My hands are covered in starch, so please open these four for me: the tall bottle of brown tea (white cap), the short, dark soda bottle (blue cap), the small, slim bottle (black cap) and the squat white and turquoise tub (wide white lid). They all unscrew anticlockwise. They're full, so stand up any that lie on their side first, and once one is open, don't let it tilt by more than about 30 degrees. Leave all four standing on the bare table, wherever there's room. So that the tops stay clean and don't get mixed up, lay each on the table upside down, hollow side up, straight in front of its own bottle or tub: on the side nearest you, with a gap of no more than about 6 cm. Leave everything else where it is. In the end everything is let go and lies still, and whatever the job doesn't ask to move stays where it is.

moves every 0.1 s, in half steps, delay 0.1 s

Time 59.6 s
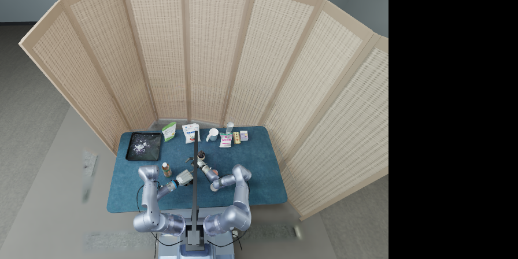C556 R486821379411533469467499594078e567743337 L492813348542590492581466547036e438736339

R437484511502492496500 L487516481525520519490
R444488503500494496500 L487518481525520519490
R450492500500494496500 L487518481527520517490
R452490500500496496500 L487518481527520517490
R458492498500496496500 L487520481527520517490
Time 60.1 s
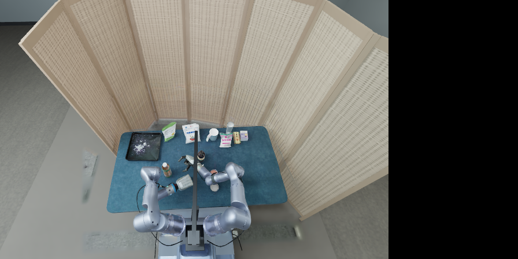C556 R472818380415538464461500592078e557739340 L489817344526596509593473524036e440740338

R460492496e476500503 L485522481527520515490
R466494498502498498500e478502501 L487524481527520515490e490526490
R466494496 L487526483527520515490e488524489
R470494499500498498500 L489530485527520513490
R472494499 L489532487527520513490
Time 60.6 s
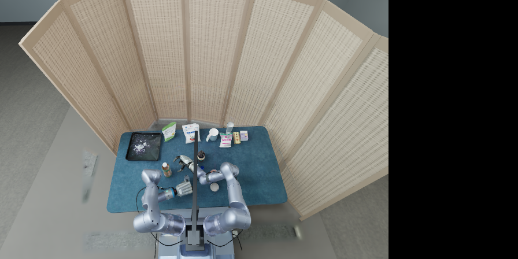C556 R462816379417540462458500591078e549738341 L486823340515593533599485498036e440746336

R476494499502498498500 L492530490527520513490
R476496497 L492530494530520511490
R480496499500498498500 L494532496530520511490e487526485
R480496499 L496532498530520511490e483524485
R484496499 L498528502530520509490
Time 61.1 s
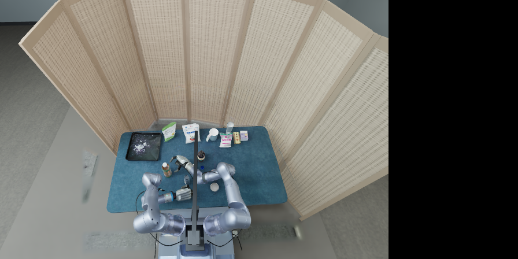C556 R457815378418542460456500590078e545737341 L485830339513584553598498479036e439753333

R486498501 L500528504530520507490
R494500502 L500528506530522507490
L502528508530522507490
L502526510528518507490e481518483
L502522506524514505490e477516485
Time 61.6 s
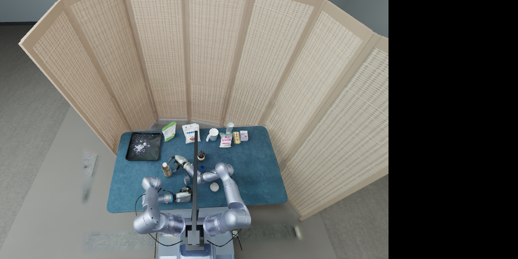C556 R455815378418542460456500590078e543737341 L486837341521566572591514460036e438759328

L498514506514508503490
L498512506510506502490
L500512502510508500490
L500514502510508500490
L500516500508506502490
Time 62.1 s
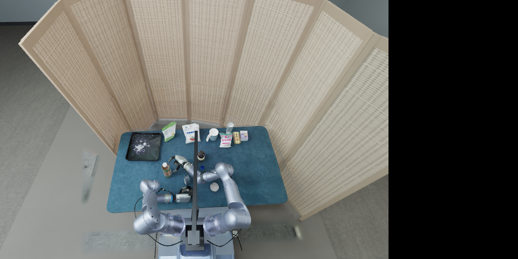C556 R455815378418542460456500590078e543737341 L486840342525559577588520456036e435762326

L500516500508504502490e481510485
L498510500e478506489
L496504504502500500535
L496500504500500500535
L498500502500500500525
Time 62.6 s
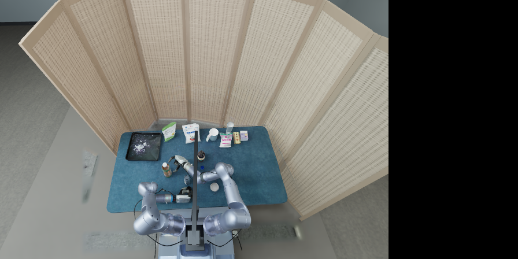C556 R455815378418542460456500590078e543737341 L486842342527556579586523454046e432764323

L498500502500498500507
L498500502500498500505
hold
hold
hold
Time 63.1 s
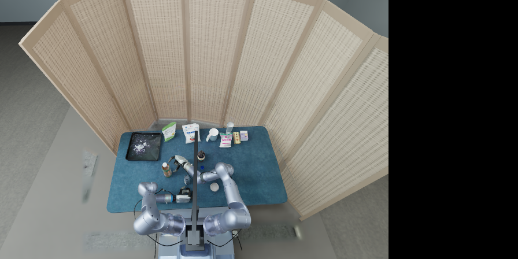C556 R455815378418542460456500590078e542737341 L486842342527556579586523454059e432763324

hold
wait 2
R482508491 L496482500490496498500
R467516484502498500500 L494462502480490497500
R461520478 L490452508474486495500
R467516482 L486456509470484493500
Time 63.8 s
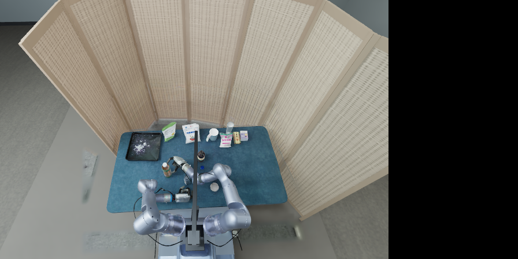C556 R451817376419542460456500590078e539739340 L485838342524563574589517457059e432759327

R476510489 L480462509468484493500
R484506491 L480464509466484492500
R492502498500500500460 L477464511468484493489
R496500500500500500460 L475466511468484491489e475458513
R498500500500500500460 L473468511468484491500e472460509
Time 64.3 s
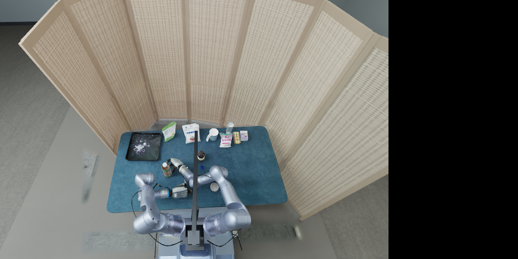C556 R447819374419542460456500590058e535742338 L479829344519582554595499469058e429749333

R500500500500500500460 L469468513468484493500
R500500500500500500460 L467468515468484491500
R500500500500500500460 L467466517470484491500
R500480502 L467468515468484491500
R502462502 L469468515468486489500
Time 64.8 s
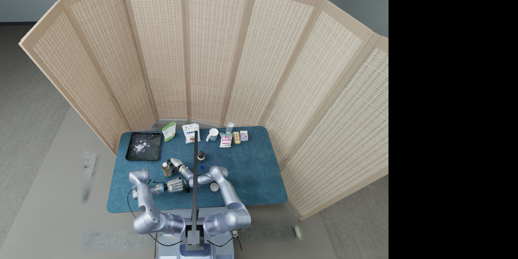C556 R447819374419543460455500590052e535741339 L471821347520593530598483487056e424740334

R507450512500504502490 L471468517470486489500
R513448523502506502490 L471468517470486489500
R521462529502508502490 L471468519470484489500
R525472529502508502490 L471468521470484489500
R527492527502508500490 L473468521470484489500
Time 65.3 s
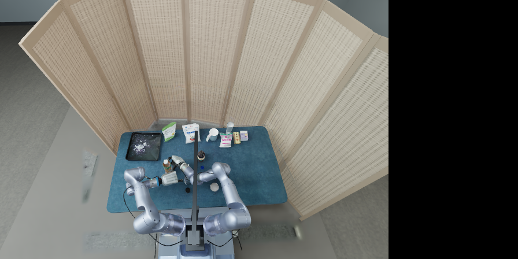C556 R450811376418542462458501591052e538734341 L464813351528596504595471508056e419732334

R525504527502508500490 L475466523471486487500
R519514521502506502490 L479466523471486487500
R513516517 L479466525473484487500
R509518512502502500490 L481464525471484487500
R508518510 L481464529471486487500
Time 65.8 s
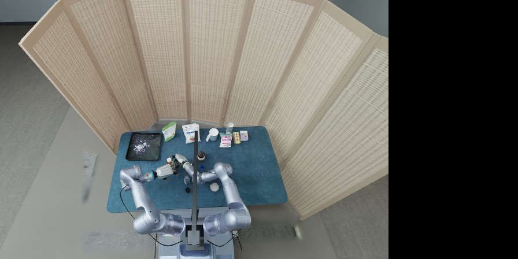C556 R455814380416542465462501593052e541736341 L459804356542589481588465531056e416727334

R506516506 L485466531473486485500
R504516506502502500490 L486466533473486485500
R502514506 L486470535471486485500
R500510506 L486472539473486485500
R502504506 L490476542473486485500
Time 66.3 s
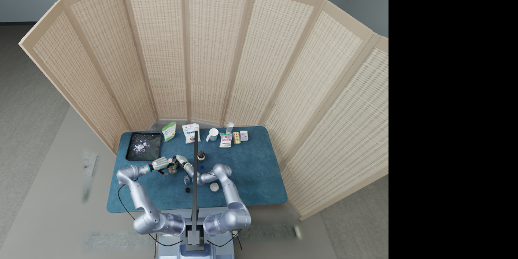C556 R456819381416543466463501593052e540740340 L455795364558573464577465553056e414724333

R502500504 L490478544473486485500
L492484546473486485500
L494490544471486483500
L494494542473488483500
L492498538473488485500
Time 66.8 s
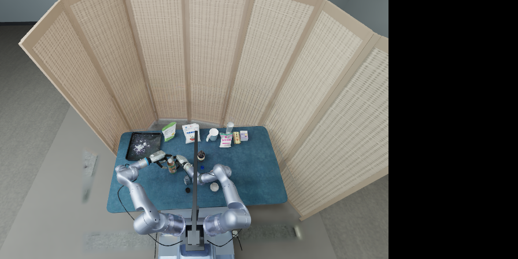C556 R456819381416543467463500593052e540741340 L453790375573551455564471571056e413727332

L492504534473486485500
L493510532473484485500
L491514524471482483500
L489516518471482483500
L487520511473484485500
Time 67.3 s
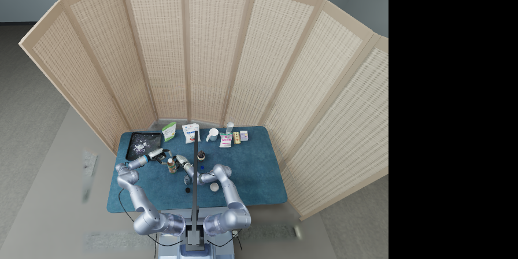C556 R456819381416543467463500593052e540741340 L451791383586526456549483586055e411735329

L490520510479486487500
L494514506486492491500
L494512502488492491500
L494512502486492491500
L494514500486492491500
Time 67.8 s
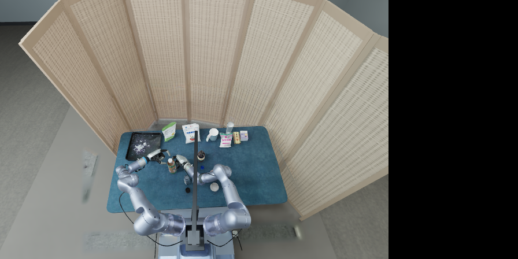C556 R456819381416543467463500593052e540741340 L448794385592509462538493592055e410741326

L496512500488492493500
L494512500486492491500
L496506500492496494500
L500504498
hold
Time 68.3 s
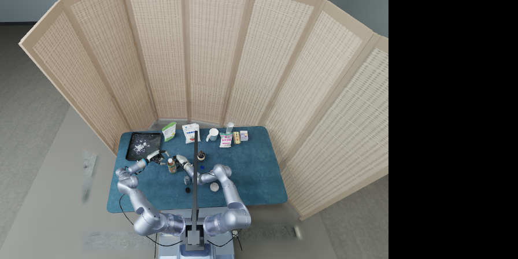C556 R456819381416543467463500593052e540741340 L446797385594501467533500594055e409744325

hold
hold
hold
L516500495
L528500491498500502500
L520496495
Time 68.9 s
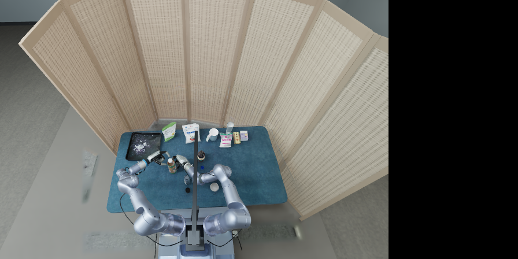C556 R456819381416543467463500593052e540741340 L449797383594501467533500594055e410742326

L516494499
L516500495
L516498495
L510498498
L508498500
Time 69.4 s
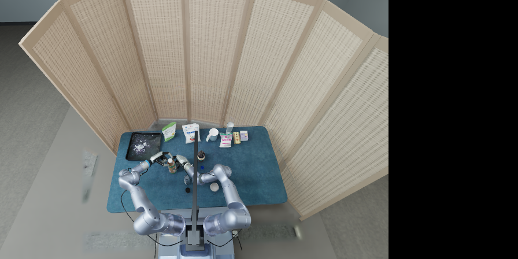C556 R456819381416543467463500593052e540741340 L453797382594501467533501594055e412737329

L504498500500500500460
L502498500500500500460
L500500500500500500473
L500500500500500500476
L500500500500500500476
